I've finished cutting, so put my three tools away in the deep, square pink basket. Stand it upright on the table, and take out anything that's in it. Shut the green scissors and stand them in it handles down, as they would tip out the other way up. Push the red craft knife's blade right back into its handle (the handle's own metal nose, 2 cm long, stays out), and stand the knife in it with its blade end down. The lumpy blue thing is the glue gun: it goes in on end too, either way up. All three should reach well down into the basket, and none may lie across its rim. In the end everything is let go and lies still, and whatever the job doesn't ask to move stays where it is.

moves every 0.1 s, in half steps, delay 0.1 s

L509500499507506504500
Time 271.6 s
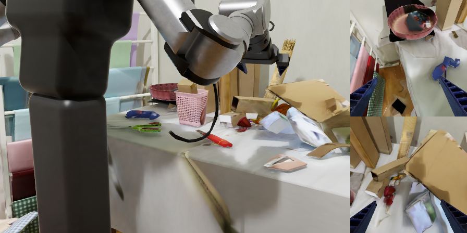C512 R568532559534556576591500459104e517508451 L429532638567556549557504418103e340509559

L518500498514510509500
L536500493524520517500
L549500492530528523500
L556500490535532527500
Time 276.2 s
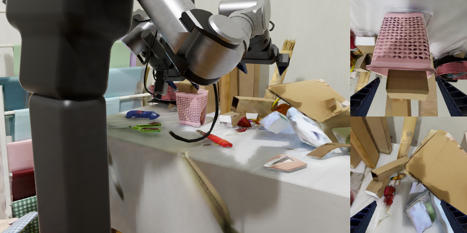C512 R568532559534556576591500459104e517508451 L510552600546571554420507559095e437479604

L503500503502500501460
L501498498500500500460
L501498498500500500460
L501500496500500500460
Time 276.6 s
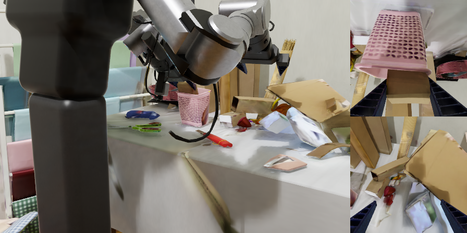C512 R568532559534556576591500459104e517508451 L511552601546570555420506559060e438477604

L501500496500500500460
L501500496500500500460
L501482498
L499466497
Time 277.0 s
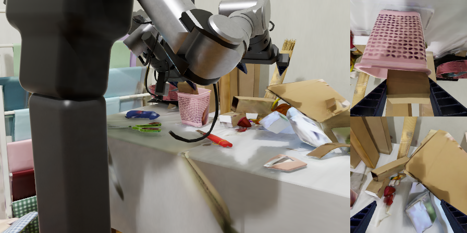C512 R568532559534556576591500459104e517508451 L511552600545570555420506559060e438476604

L503434499e506436506
L501418496e507416504
L505404498
L501408498
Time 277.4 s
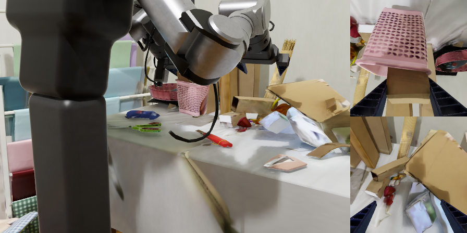C512 R568532559534556576591500459104e517508451 L510539600545571555419506559060e439465604

L503410497
L501410496e492412493
L501430498e494416487
L506444502
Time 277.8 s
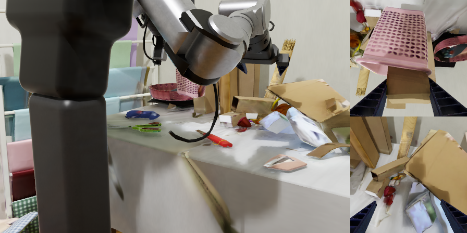C512 R568532559534556576591500459104e517508451 L510522599545571554419506559060e438452605

L499476502
L502488501
hold
hold
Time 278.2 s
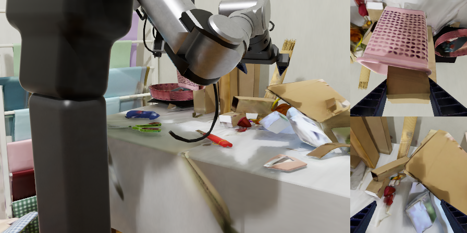C512 R568532559534556576591500459104e517508451 L510518599546570554420506559060e437447604

L501518504499500497490
L500538506497498497490
L493570508496494499490e512522496
L496582507495492496490e518530491
L494586513497494497490
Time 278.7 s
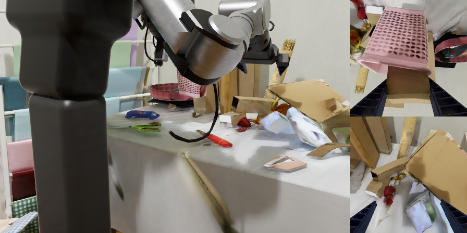C512 R568532559534556576591500459104e517508451 L510527600546570554418510557060e438451604

L494590513497494497490
L492584510494492498490
L494578511494492498490
L497554509
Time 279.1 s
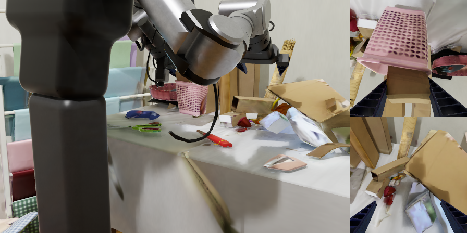C512 R568532559534556576591500459104e517508451 L510543602546571554416514553060e440461603

L495538502e494542504
L499524502e492538506
L498526499
L502512501500500500540
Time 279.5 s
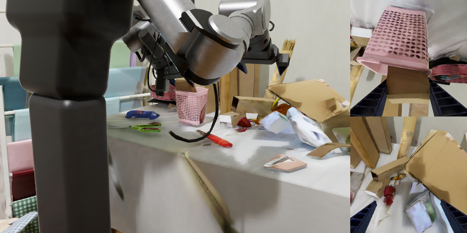C512 R568532559534556576591500459104e517508451 L509551602546571554416515552060e440468604

L499506502500500500540
L499502502500500500538
L497502501500500500519
L497504501500500500505
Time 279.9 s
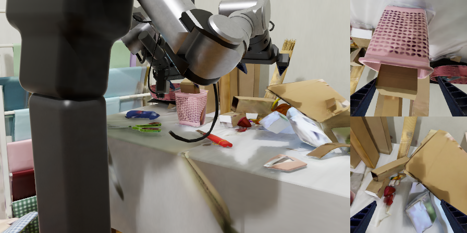C512 R568532559534556576591500459104e517508451 L509551602546571554416515552100e440469604

hold
hold
hold
L503490499501500503500
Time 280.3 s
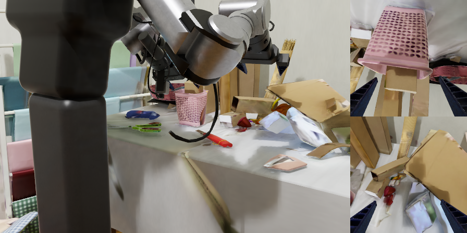C512 R568532559534556576591500459104e517508451 L509552602546571554416515552103e440469603

L503480497
L515482488508504509500
L517496481513508517500
L518498483513508513500
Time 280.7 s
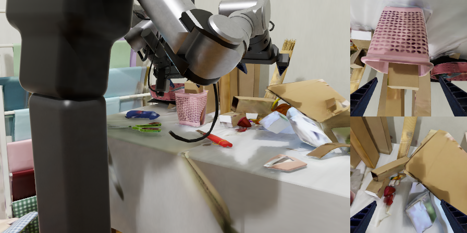C512 R568532559534556576591500459104e517508451 L510550601542572555416508554103e442468602

L515496493509504510500
L507498498504500506500
L504496499
L502496501
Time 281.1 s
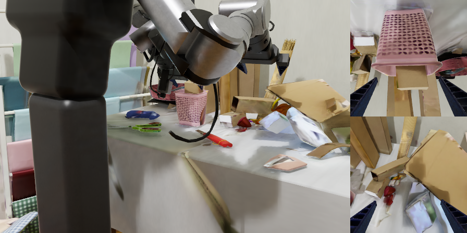C512 R568532559534556576591500459104e517508451 L512550599539571558418500557103e446468597

hold
hold
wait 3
L506500515499498496500
L512500527498494493500
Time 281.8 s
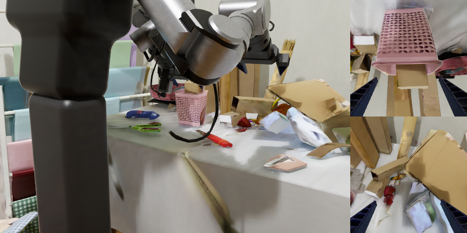C512 R568532559534556576591500459104e517508451 L513550599540571558417501556103e446468597

L512504538498490493491
L514504539498490493491
L513504536498492493490
L512504534496492492495
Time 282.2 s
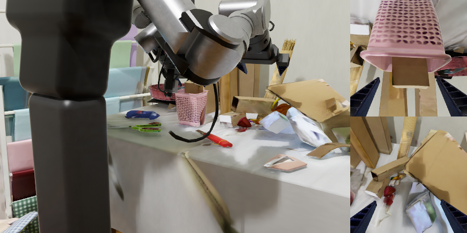C512 R568532559534556576591500459104e517508451 L516550606540570559414506551094e445468598

L504504518497494497460
L499502508500498500460
L500502500500500500460
L500502500500500500460
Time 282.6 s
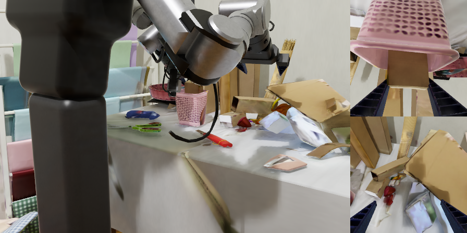C512 R568532559534556576591500459104e517508451 L517550609540569560413509548058e444469599

L498502499500500500460
L498502499500500500460
L498502499500500500460
L498484499
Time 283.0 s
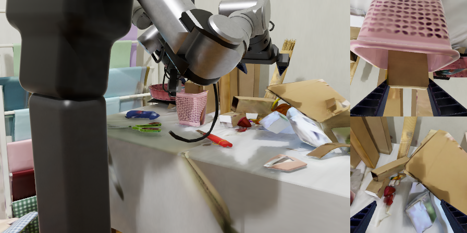C512 R568532559534556576591500459104e517508451 L517550609540569560413509548058e444469599

L496466499
L499436497
L496418494e494430506
L498408495e492418504
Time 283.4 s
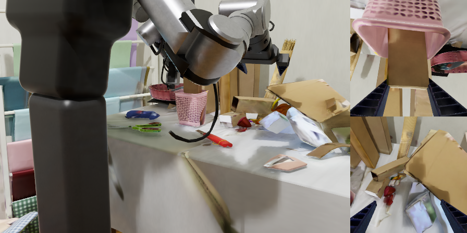C512 R568532559534556576591500459104e517508451 L515542609539570560412508548058e443463601

L498408495
L498410495
L498410495
L498428495
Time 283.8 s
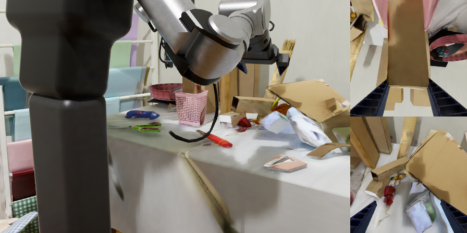C512 R568532559534556576591500459104e517508451 L514524608539570560413508548058e441450601

L499450496e489458494
L499476497e496472494
L502488501
hold
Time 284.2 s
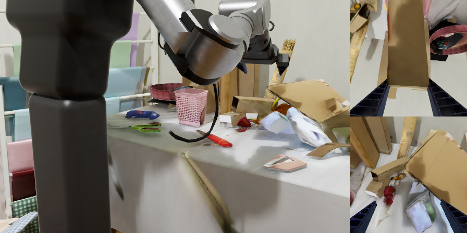C512 R568532559534556576591500459104e518507450 L514515608540569560413509548058e438443601

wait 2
R487504489494494500500 L498502489492498497490
R472508478485486499500 L493506478486496493490
R451520458473474497500 L486512459473492487490
R436530446467466497500 L481520443461488485490
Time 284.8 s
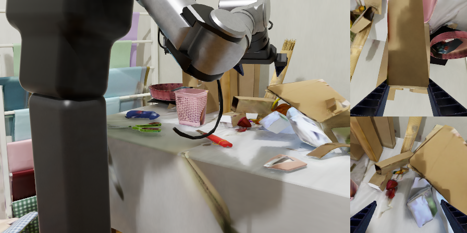C512 R564533556528561574594497467104e519504448 L513516605541572556412516545058e437443602

R443534451469466498492 L480526434455486484490
R453532459475470498492 L480530434451484483490
R467526472484480499473 L478538435450482485490
R477522481487486500477 L477542437451480488490
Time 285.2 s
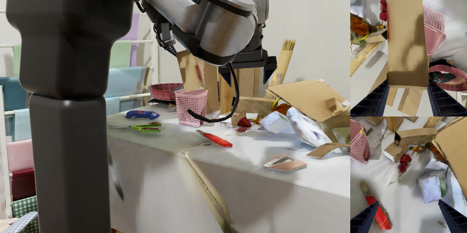C512 R553540547514575565599491490092e522496443 L509522592545582535411539525058e432448608

R477524481489484501470 L479548438450478491490e473562529
R475528479487482502481 L480552440449480493490e469570529
R464550469480470504489 L481558443446478496490
R454568461476460502500 L482560447448478499490
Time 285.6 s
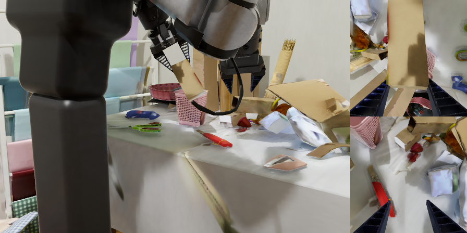C512 R547545542505581559599491505058e523493442 L504532579547588511412548494058e426459614

R455584459473456504500 L483566452449476502490
R456590462475454506500 L482570454450476504490
R471570473483468507500 L483576458451476508490
R481550483487480506500 L484582459450476510490
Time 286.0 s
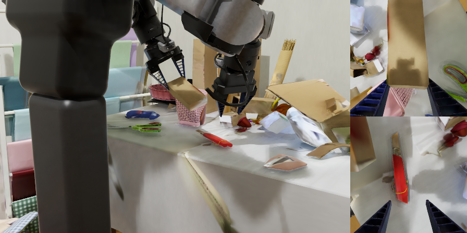C512 R538562535486589543593497537057e526492445 L501546568546588485415538464058e419473616

R491524495495490502500 L487588464451476513490e463590490
R496508499 L485592463451478515490e466590482
L489588471456478517490
L491586478463480517490
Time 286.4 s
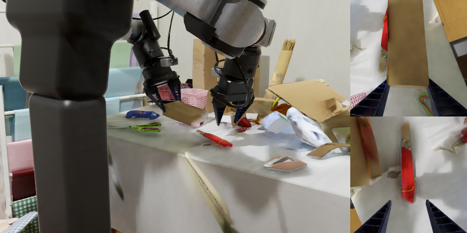C512 R537566533482591539590500543057e527493447 L498563559542582461420513441058e413489614

L496570488478490509490
L496558501492496504490
L501538503
L498530499
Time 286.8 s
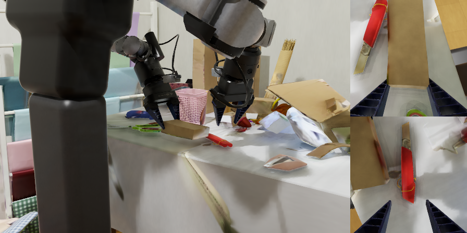C512 R537566533482590539590500543057e527493447 L497576557540579453423500436058e412498611

L500514500
L498506499
hold
hold
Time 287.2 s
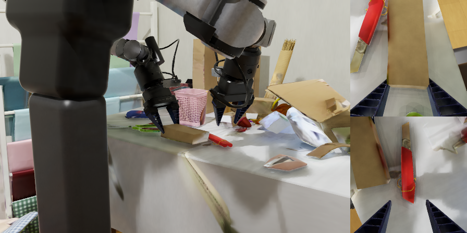C512 R537566533482590539590500543057e527493447 L497579557540579453424500436058e412499610

R498514506500496500500 L500502500500498500530
R494530511500492500500 L500502500500498500530
R493546508 L498500499500500500525
R496558505498496499500 L500500500500500500507
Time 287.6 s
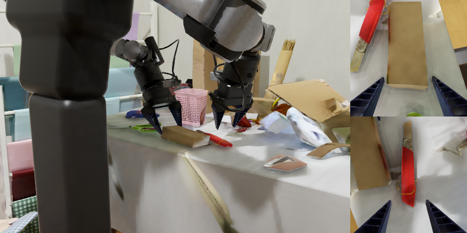C512 R536570534481590538589499546057e527495449 L497579557540579453424500435083e412499610

R497550501
R497534501
R500522500 L492484512
R500518500 L482466521
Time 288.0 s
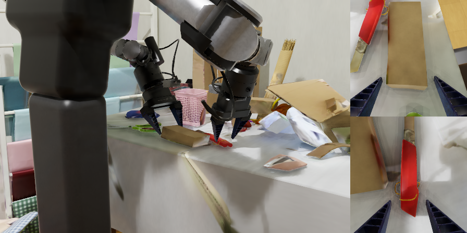C512 R535579535481591537588500547057e525500451 L496579557540579453424500435087e411498610

R502510501500500500460 L475442536
R500504500500500500460 L469426540
R499500502500500500460 L475436536
R499500502500500500471e510488501 L481452523
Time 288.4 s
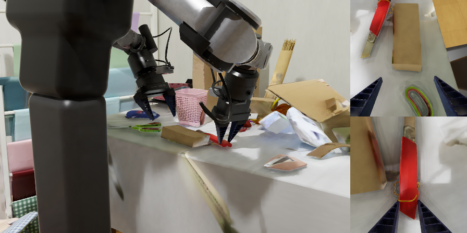C512 R535581535481591537588500547030e525500451 L491568564540579453424499434087e404492616

R500500500499500502471e510488501 L490476509
R500500500499500502471 L501490504
L503496499
hold
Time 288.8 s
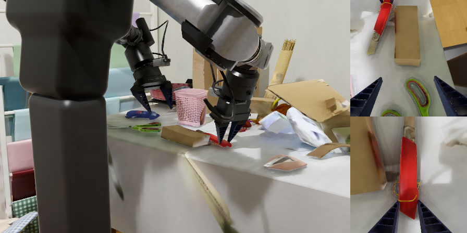C512 R535581535480591537588500547030e526499452 L489564567540579453424500435087e401489618

R500486500
R500472500
R500450500
R500436500
